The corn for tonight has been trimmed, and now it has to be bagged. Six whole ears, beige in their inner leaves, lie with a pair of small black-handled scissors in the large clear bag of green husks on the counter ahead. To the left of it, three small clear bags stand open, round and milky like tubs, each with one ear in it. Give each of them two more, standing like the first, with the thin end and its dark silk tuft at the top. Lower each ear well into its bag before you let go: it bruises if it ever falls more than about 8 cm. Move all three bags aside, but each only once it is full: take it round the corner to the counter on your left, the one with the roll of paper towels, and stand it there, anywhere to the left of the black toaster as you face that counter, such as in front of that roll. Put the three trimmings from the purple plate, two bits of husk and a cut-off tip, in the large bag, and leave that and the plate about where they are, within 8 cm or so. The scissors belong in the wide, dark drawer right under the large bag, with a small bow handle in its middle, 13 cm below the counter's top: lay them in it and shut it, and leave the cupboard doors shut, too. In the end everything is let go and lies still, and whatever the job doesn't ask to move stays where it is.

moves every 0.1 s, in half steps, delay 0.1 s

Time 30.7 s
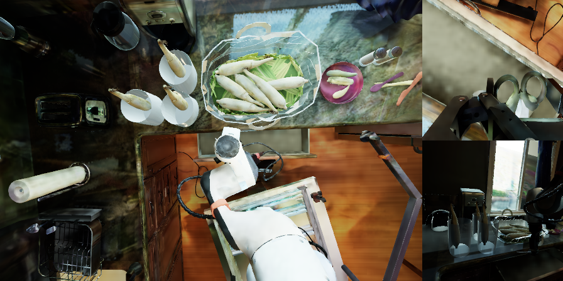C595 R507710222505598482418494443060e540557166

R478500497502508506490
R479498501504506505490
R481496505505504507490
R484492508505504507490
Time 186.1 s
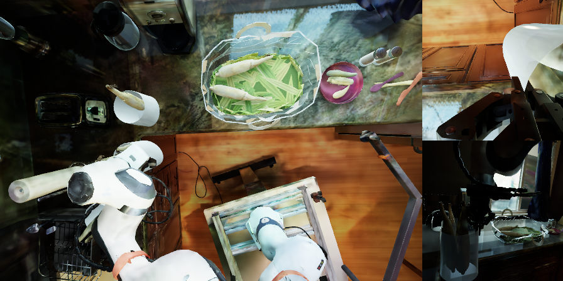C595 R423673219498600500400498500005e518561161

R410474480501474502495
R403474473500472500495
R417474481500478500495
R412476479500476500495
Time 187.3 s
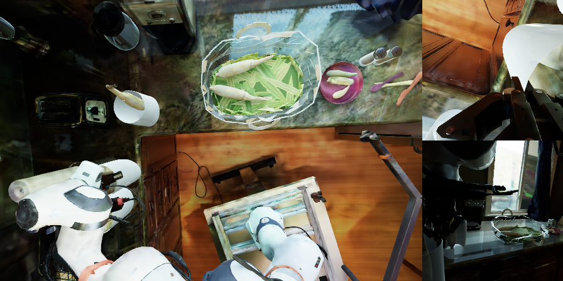C595 R392673203498600499408498462005e501573164

R426510484500482500495
R434516488500482500495
R443512491500486500495
R454512495500490500495
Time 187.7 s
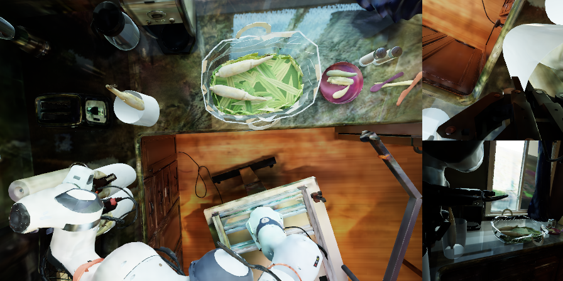C595 R384676199498600499411498454005e496578164

R466508500
R473504501
R477500502
R477498502
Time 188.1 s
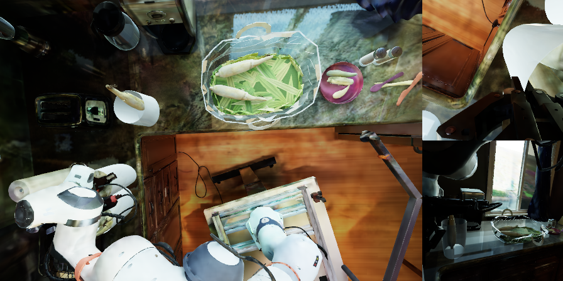C595 R381682198499600499413499451005e492583165

R477496502
R477498502
R477504502
R477504502
R477504502
R477504502
R477504502
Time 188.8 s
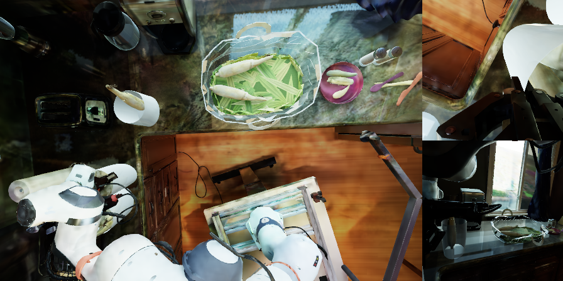C595 R381683198500600499413499451005e492584165

R479504501
R484504502
R490504502
R494504502
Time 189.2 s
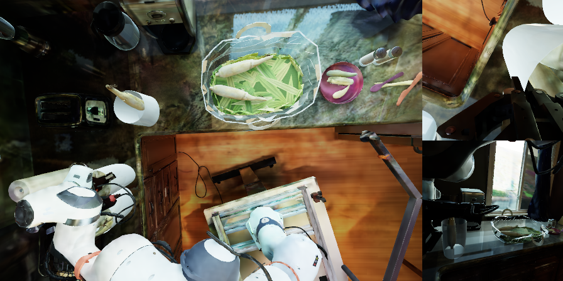C595 R379683198499600499413499450005e490585165

R497504503
R499504503
R499504503
hold
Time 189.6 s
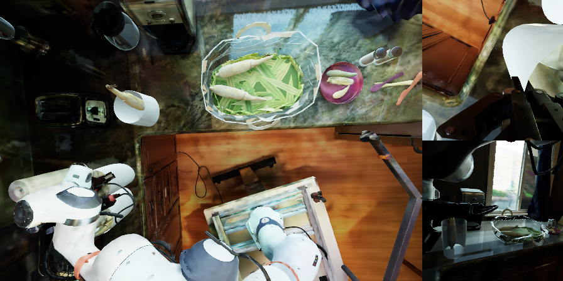C595 R378683198499600500413499450005e490585165

hold
hold
hold
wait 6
R502502499500500500525
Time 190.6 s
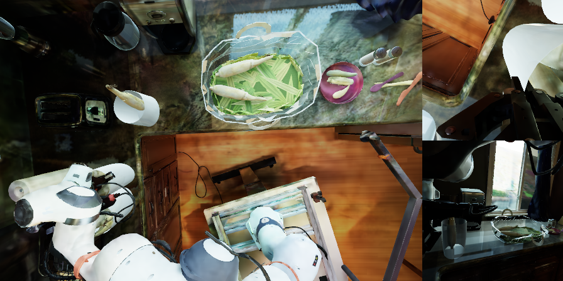C595 R378683198498600499413498450005e490586165

R502502499500500500525
R504504499500500500523
R508500497499500498513
R509492497
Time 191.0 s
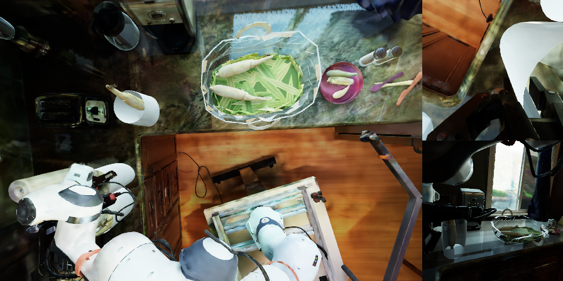C595 R377685199497600499413497451028e489586165

R508490497
R509490497
R509490497
R509490497
R509492497
R511494496
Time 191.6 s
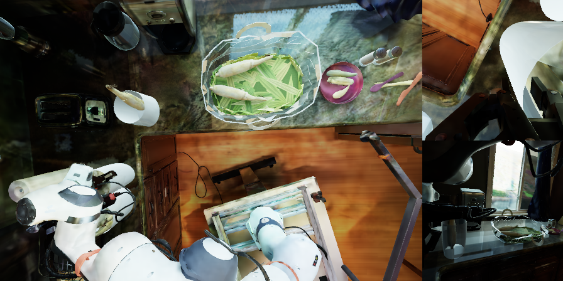C595 R377684199497600500413497451030e490586165

R511498496
R512474498
R513448500
R525416510500498500500
